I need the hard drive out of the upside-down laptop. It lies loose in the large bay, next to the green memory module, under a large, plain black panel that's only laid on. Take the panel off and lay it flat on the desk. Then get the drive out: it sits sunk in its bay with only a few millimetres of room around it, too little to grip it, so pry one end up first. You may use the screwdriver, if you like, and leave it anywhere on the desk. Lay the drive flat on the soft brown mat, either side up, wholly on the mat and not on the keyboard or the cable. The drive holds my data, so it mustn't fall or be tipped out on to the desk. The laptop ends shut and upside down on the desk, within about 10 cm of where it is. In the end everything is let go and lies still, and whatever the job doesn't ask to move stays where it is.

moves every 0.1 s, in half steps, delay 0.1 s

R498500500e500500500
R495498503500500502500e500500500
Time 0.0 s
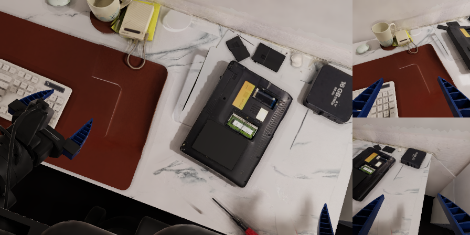C580 R586727248504558581600498496103e553658137 L441729300548557566581500441102e412673190

R488496509503498503500e502502502
R480494512505496505500e503504503
R473492516506494509500e505504503
R469492519506494511500e505506505
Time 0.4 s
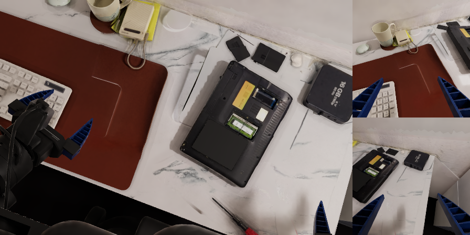C580 R583725250501556583600502497103e553659137 L441729300548557566581500441102e412673190

R464490522508494510500e505506505
R458486525509494514500e507508505
R453482529510492516500e508508507
R449478529512490516500e508510509
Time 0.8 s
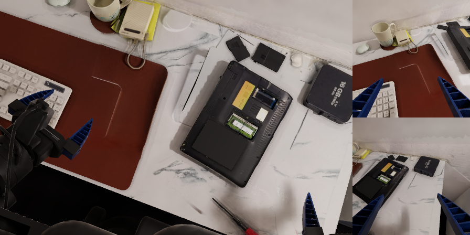C580 R575722255492550586599512502103e554660138 L441729300548557566581500441102e412673190

R445472530514490517500e508508509
R443468531514490519500e510510508
R439464532515490521500e510510510
R439460530517490523500e510510510
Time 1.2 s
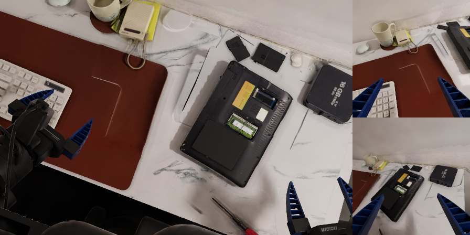C580 R563716262480539590596525511103e556662140 L441729300548557566581500441102e412673190

R439454530517488523500e510512510
R440450527518488525500e511512512
R440442527520490524500e511512512
R444440524518492527500e511512512
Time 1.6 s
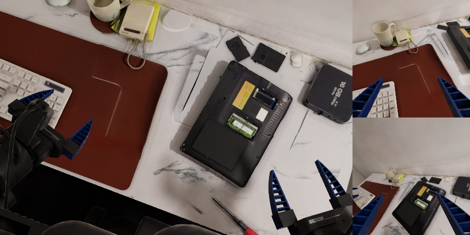C580 R551705268468522592589539522103e558665142 L441729300548557566581500441102e412673190

R448434524520492528500e513512514
R451428521522490528500e514512515
R457430518520492528500e514514515
R465430516518494529500e514512515
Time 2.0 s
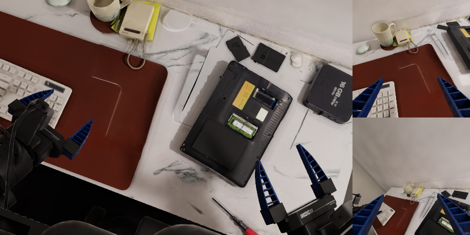C580 R541690273460500592578553534103e560667145 L441729300548557566581500441102e412673190

R470428513519494531500e514512515
R476426511519494533500e514512517
R484430510519496533500e514512517
R491436508517498531500e514512517
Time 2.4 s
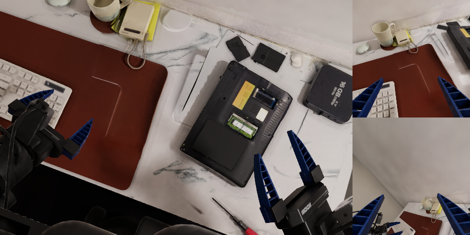C580 R536674275461477589563564544103e563670148 L441729300548557566581500441102e412673190

R498440509513500532500e514510517
R506446509512502534500e514510517
R510450510512502534500e514512519
R515458511509502533500e514512519
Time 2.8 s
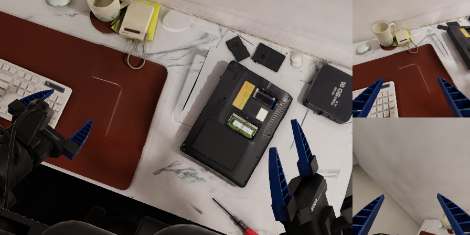C580 R537662277470459586546573550103e565672152 L441729300548557566581500441102e412673190

R519470514505504534500e514510519
R524478515503504532500e514510519
R524488515499504533500e514508519
R527498519497506531500e514508519
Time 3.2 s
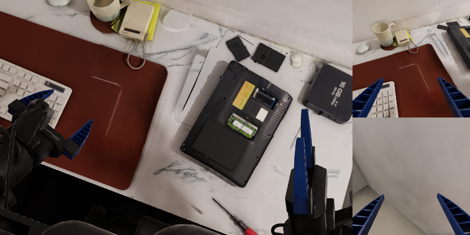C580 R544655281487450586527582551103e568674156 L441729300548557566581500441102e412673190

R523508522494504530500e514508519
R523518522492504528500e512508520
R522528524488504529500e514506519
R518536525486504528500e514506519
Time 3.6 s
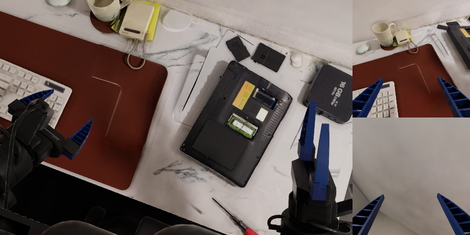C580 R549658285500454589512588546103e571676160 L441729300548557566581500441102e412673190

R511544524483504524500e512506520
R507552523480502523500e512504518
R501558522478502523500e512504520
R496564521476502522500e512504520
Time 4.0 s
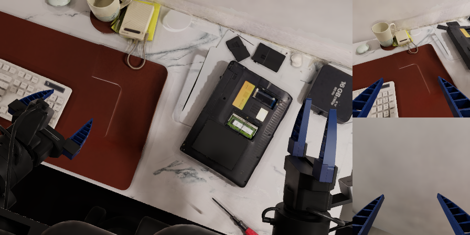C580 R552668290511467594495594533103e573677164 L441729300548557566581500441102e412673190

R487568517476498520500e512504518
R485570514475496516500e512502518
R482574512474496514500e512502518
R477576507472496514500e510504518
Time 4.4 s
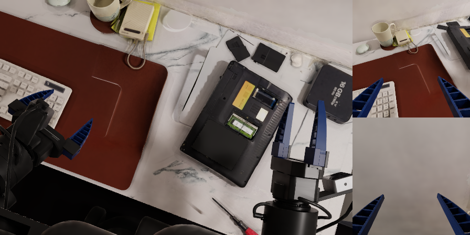C580 R550683293514487598482597515103e575678167 L441729300548557566581500441102e412673190

R472578504472496512500e510502518
R469574499473494510500e510502518
R466572495473492510500e512500516
R465574489473492508500e509500514
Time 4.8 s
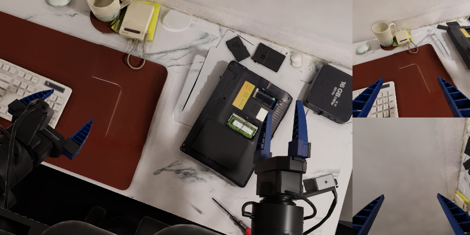C580 R545699294511509599472596494103e577678171 L441729300548557566581500441102e412673190

R464568487475492505500e509500514
R464566483475492505500e509500514
R465562481477490505500e509500512
R465558479478490505500e508498510
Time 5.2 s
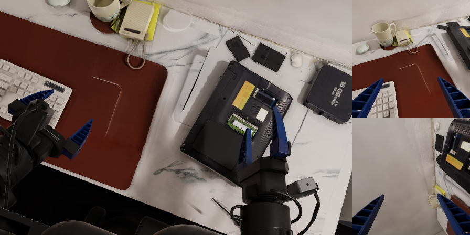C580 R536715290503530595468590472103e579678174 L441729300548557566581500441102e412673190

R468554476478490503500e506500511
R470550476480490502500e506500511
R473542477484492503500e506500511
R475538479484492503500e504500509
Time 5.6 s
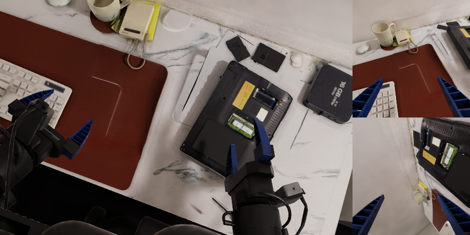C580 R530724286497543590467585459103e580678175 L441729300548557566581500441102e412673190

R477536478486492501500e504500507
R482526481488494501500e504500507
R484524483490494500500e504500507
R489516488492496500500e503500505
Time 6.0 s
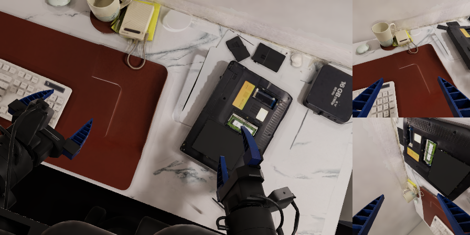C580 R526731282492551585468580449103e581678177 L441729300548557566581500441102e412673190

R492512490494496499500e501500504
R495506495e500500502
Re500500502
hold
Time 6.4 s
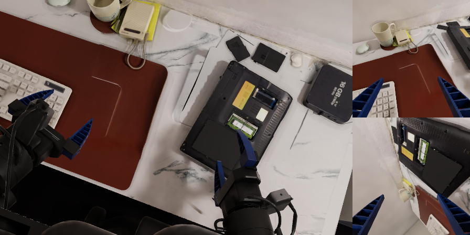C580 R524733280490554583469578446103e581678177 L441729300548557566581500441102e412673190

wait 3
R500498502500500502500e500500500
R498492511505500505500e500500500
R496484521508502510500e500500502
R496478529512500516500e501500504
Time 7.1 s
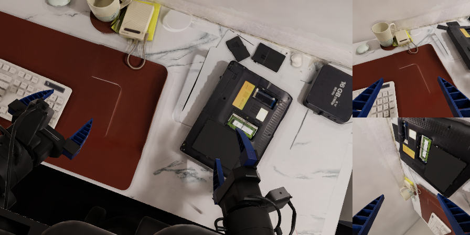C580 R523732281488552585467578447103e582678178 L441729300548557566581500441102e412673190

R492468539514498519500e501500506
R492464541515498521500e502502508
R488462541516496525500e502502508
R486462538514492528500e502502508
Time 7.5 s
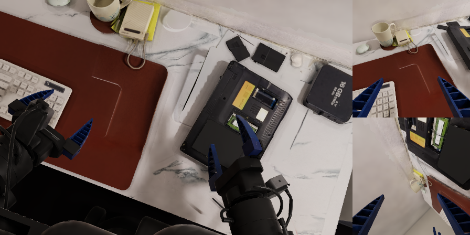C580 R521725289479541589455577455103e582678179 L441729300548557566581500441102e412673190

R485466534512488528500e504500507
R484472528508484527500e504500509
R484480520502482526500e504500509
R486488513497482525500e502500510
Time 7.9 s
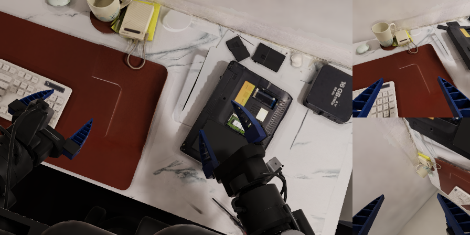C580 R516719294462528588444569454103e583678180 L441729300548557566581500441102e412673190

R489500506492482522500e502500510
R491512498486480519500e504500509
R498520492481482516500e507498513
R503528487478482513500e506498511
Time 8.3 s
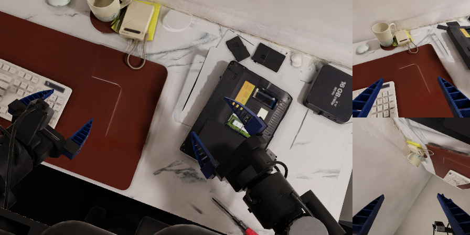C580 R513720293443528577441552438103e583678182 L441729300548557566581500441102e412673190

R511536483473486510500e504498509
R517538482471488506500e504498507
R520538479472490504500e504500507
R523536483474494504500e503500505
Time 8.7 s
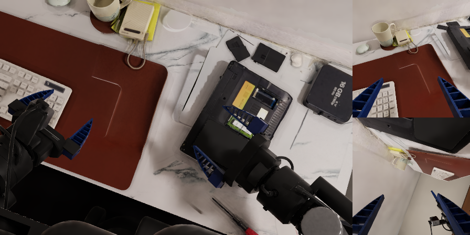C580 R514727289435538565445536424103e584678184 L441729300548557566581500441102e412673190

R521534483476496503500e501500506
R519528486480498502500e501500504
R516520488484500501500e500500502
R509510496492500500500e500500502
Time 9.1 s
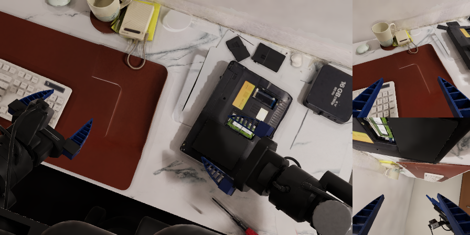C580 R518734285432547556447521418103e585678185 L441729300548557566581500441102e412673190

R504502501e500500502
hold
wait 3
R498512500487500488500
R498514502484502485500
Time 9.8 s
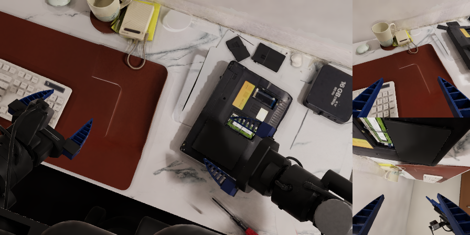C580 R520736284433551554447518417103e586677186 L441729300548557566581500441102e412673190

R491510506482498475500
R486526501469496468500
R491518508475498471500
R489518515472500463500
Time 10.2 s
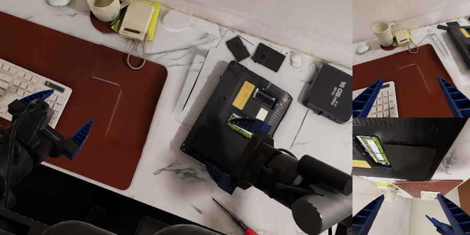C580 R520742285447574542450512414103e587677199 L441729300548557566581500441102e412673190

R491538506455502452495
R479530517455500450495
R485524516467498462500
R488516513478498474500
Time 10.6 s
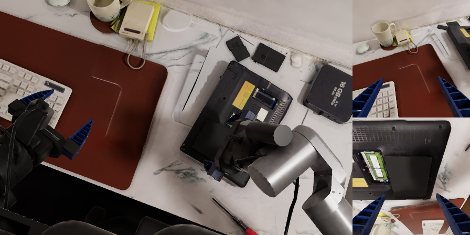C580 R519750285473595517450502413098e579679217 L441729300548557566581500441102e412673190

R497510505489500486500
R495502503
hold
hold
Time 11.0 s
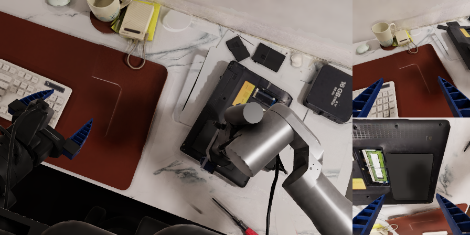C580 R518751286482598510451500413098e573678226 L441729300548557566581500441102e412673190

hold
R498504500
R498508500
R500508500
R500508500
R500506500
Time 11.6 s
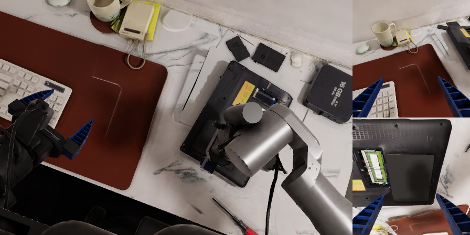C580 R519753287482598510450500413098e573678226 L441729300548557566581500441102e412673190

R498508498
R498510500
R498510498
R500510500
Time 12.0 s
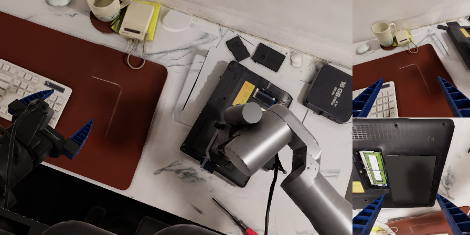C580 R519754287482598510450500413098e572679226 L441729300548557566581500441102e412673190

R498508498
R500508498
R498508498
R500508500
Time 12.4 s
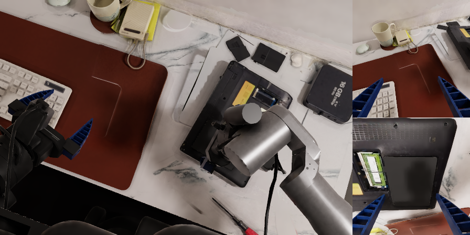C580 R519756287482598510450500413098e572679226 L441729300548557566581500441102e412673190

R498510500
R498510498
R498506498
R498506498
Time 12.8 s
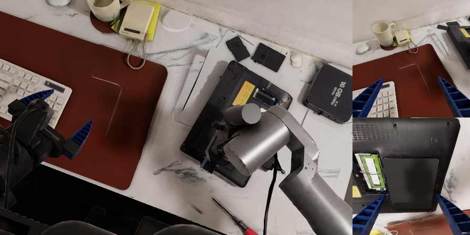C580 R519757287482598510450500413098e571679226 L441729300548557566581500441102e412673190

R498508498
R500508498
R500500500
hold
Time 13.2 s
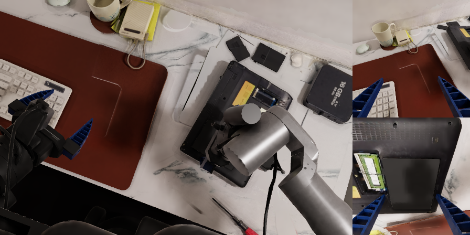C580 R519758287482598510451500413098e571679226 L441729300548557566581500441102e412673190

R500498500
hold
R500500500
hold
R500500500500500500476
R500500500500500500476
R500500500500500500487
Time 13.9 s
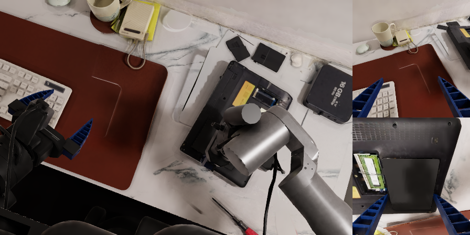C580 R519758287482598510451500413084e571679226 L441729300548557566581500441102e412673190

R500500500500500500494
R500500500500500500494
R500500500500500500494
R500494500500500500504
R500486500
R500468500
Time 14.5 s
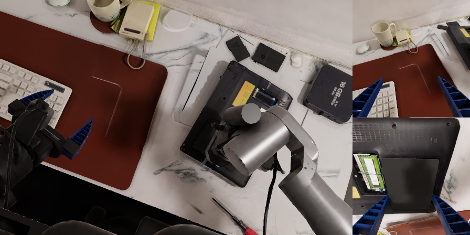C580 R518757287482598510451500413081e572679226 L441729300548557566581500441102e412673190

R500456502
R501470504
R501488504
hold
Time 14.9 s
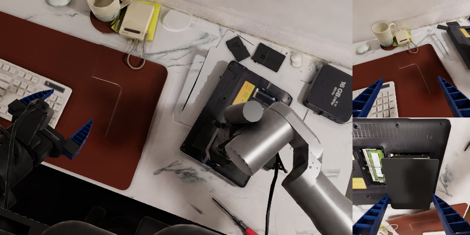C580 R518751287482598510451500413080e573678226 L441729300548557566581500441102e411673190

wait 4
R526500488 L523506495500512500500
R550502475500500498500 L547512490500524500500
R585506459499500494500 L586520483500542500500e447504548
R601504447497500495500 L616528479500556500500e442516574
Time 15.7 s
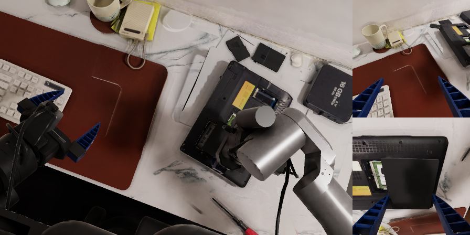C580 R526751283483598510451500413080e578677222 L448731298556557560573500432102e409674194

R613506445497502495500 L630532476500564500493
R611506445 L632530476500566498493
R605510447497502497500 L632528478500566498493
R600514450497502495500 L631528480500564500500
